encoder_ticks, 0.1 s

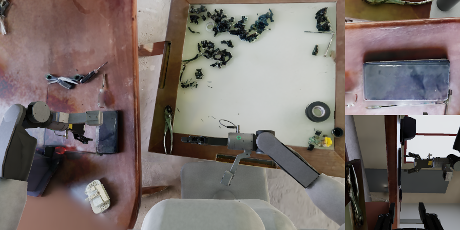R joints -2 30 -39 -98 -81 -43 -18, 265 99 145, 13 99 0, 0 0 100, 40. L joints -8 88 19 -94 -4 2 -79, 331 465 157, 0 -8 -100, -100 2 -1, 70. Camera 156 -24 977, 23 19 -95, -4 -98 -21
2026,2386,1599,938,1122,1564,1840,40,1957,3052,2261,974,2008,2075,1145,70

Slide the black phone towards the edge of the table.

2026,2386,1599,938,1122,1564,1840,39,1953,3031,2271,984,2026,2074,1144,70
